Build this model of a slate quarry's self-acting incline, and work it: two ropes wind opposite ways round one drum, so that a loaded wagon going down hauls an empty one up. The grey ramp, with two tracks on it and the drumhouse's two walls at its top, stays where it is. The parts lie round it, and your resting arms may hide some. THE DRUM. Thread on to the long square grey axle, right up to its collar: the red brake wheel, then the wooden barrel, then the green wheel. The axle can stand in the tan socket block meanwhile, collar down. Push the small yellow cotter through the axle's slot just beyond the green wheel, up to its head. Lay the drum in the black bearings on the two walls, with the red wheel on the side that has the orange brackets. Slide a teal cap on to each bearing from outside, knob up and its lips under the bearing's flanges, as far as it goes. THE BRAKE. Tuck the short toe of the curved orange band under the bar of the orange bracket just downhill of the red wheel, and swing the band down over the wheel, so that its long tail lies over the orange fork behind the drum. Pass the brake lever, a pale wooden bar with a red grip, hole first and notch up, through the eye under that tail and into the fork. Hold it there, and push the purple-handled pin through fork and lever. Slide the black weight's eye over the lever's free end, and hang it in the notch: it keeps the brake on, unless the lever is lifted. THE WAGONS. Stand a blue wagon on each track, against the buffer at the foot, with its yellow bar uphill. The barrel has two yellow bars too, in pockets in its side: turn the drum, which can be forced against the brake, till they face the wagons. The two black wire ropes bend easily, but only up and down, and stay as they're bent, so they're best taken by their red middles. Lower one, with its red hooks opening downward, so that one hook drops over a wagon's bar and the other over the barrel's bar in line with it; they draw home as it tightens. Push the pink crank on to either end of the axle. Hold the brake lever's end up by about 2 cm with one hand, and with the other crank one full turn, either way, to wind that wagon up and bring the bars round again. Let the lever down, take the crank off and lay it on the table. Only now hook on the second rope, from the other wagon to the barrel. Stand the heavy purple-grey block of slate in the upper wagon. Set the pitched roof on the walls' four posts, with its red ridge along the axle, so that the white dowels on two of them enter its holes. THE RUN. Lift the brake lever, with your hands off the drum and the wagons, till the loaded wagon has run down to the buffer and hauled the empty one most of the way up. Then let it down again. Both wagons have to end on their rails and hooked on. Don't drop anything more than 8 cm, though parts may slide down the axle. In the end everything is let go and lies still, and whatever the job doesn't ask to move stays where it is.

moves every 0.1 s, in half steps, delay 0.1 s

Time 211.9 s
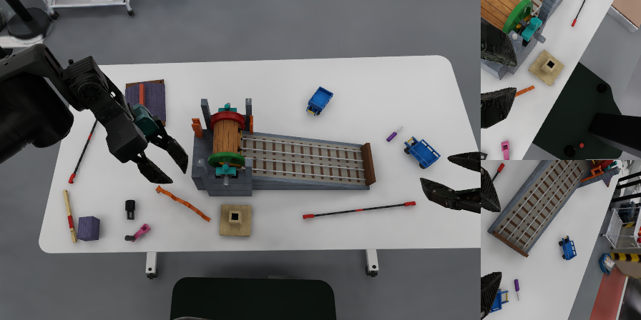C566 R592659315459567561583500556075e625555213 L461661312538588470420516443029e386593265

L478546498484484495500
L482548497486484495500
L484556501482478493500
L484550497484482497500
L490544495486484497500
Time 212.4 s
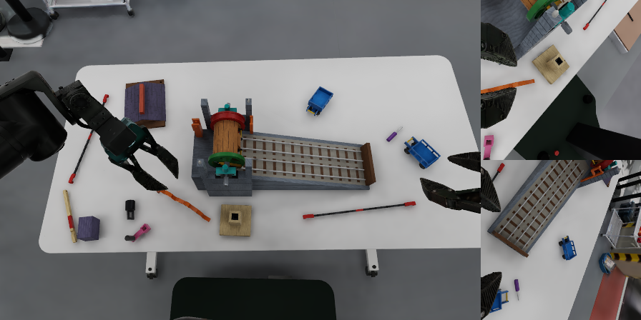C566 R592659315459567561583500556075e625555213 L456674312549580466433510427029e386599264

L494542498484484495500
L490546495484484495500
L496532496490490497500
L498526494492492497500
L502524496492492497500
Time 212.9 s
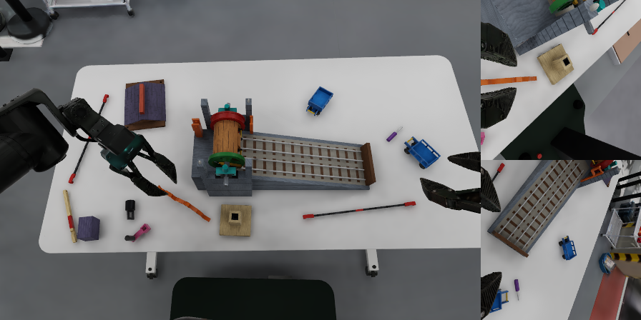C566 R592659315459567561583500556075e625555213 L454682312556574464442504418029e387604264

L498524496492492497500
L500520496494494498500e504520496
L500518496496496498500
L502516496494494498500
L502516498494494498500
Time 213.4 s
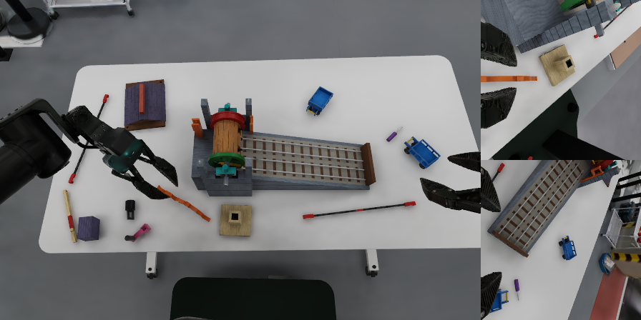C566 R592659315459567561583500556075e625555213 L454687312560571464447501415029e388608263

L502514498496494498500
L502508498
L500504498
hold
hold
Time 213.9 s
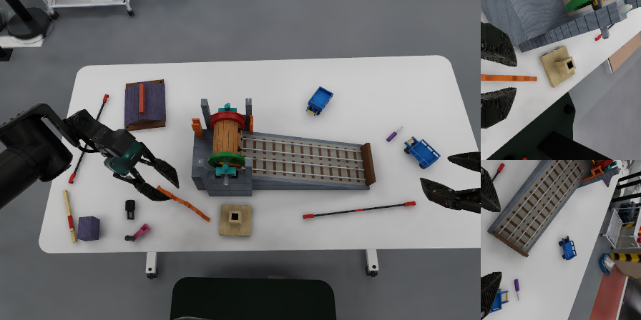C566 R592659315459567561583500556075e625555213 L454689312562570464450500413029e389609263

L508516495
L517530489
L521538481
L520540479
L515532483
L513526487
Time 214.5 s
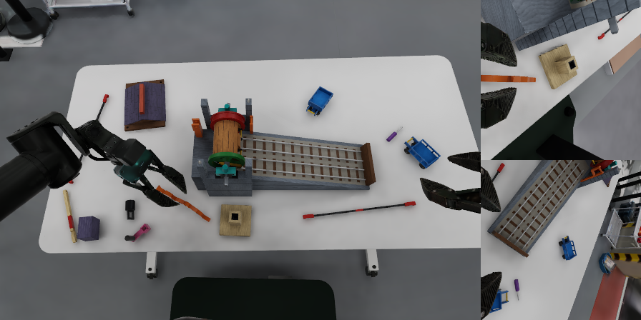C566 R592659315459567561583500556075e625555213 L458695310563570465451500413029e390612263

L511522491
L511522489
L507514492500502502471
L502508494500502502471
L500504498500502500480
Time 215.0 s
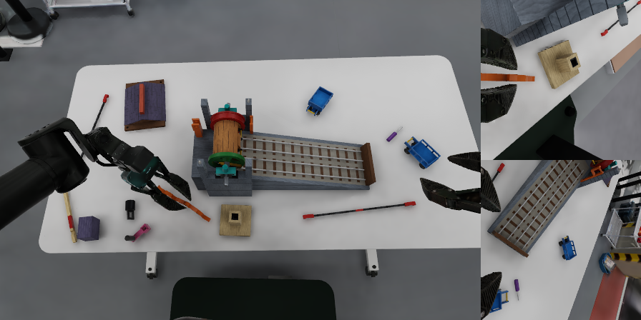C566 R592659315459567561583500556075e625555213 L460699308562570464450500413015e391614264

L500502498498502500491
L500502498498500500491
L500502498500500500491
L500488496
L498476496
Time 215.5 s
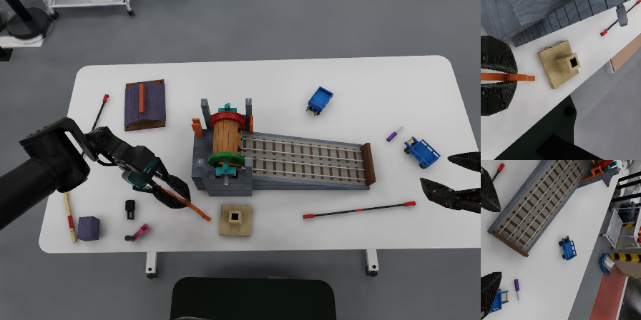C566 R592659315459567561583500556075e625555213 L460699308562570464450500414009e391613264

L498458502
L500448504
L502454506
L502464504
L500480502
